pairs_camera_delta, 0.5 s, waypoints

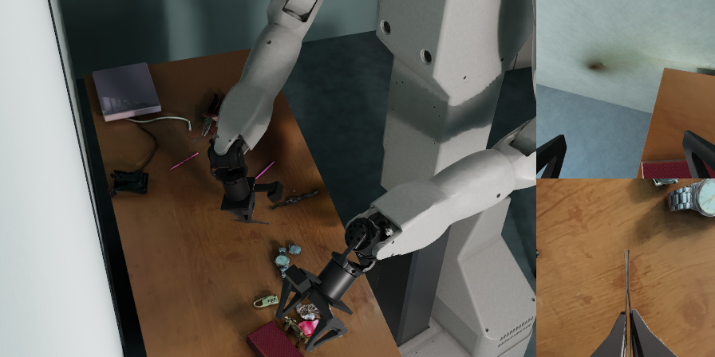R -52 96 2014, 21 71 68, -15 71 -69, 5. L 50 272 1519, -61 79 11, -54 -51 67, 89. Base. Camera 1544, 0 -71 -70

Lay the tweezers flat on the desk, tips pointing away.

R: position x=-28 y=+50 z=-12 rotation rx=-0.2 ry=-18.1 rz=-18.0 grip=-5 | L: position x=+0 y=+0 z=+0 rotation rx=+0.0 ry=+0.0 rz=+0.0 | base forward=+0 left=+0 turn_left=+0.0
